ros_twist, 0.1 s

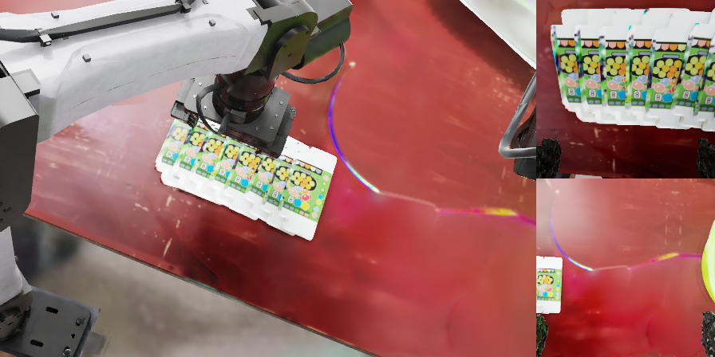R 274 -266 311, 47 0 -88, 2 -100 1, 94. L 277 41 111, 2 6 -100, -2 -100 -6, 83. Camera -1 -2 705, 37 -3 -93, 30 -94 15

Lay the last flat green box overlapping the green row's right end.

right_twist: {linear: {x: 0.000, y: 0.000, z: 0.000}, angular: {x: 0.00, y: 0.00, z: 0.00}}
right_gripper: {position: 0.094}
left_twist: {linear: {x: 0.016, y: 0.259, z: 0.048}, angular: {x: -0.01, y: 0.01, z: 0.06}}
left_gripper: {position: 0.085}
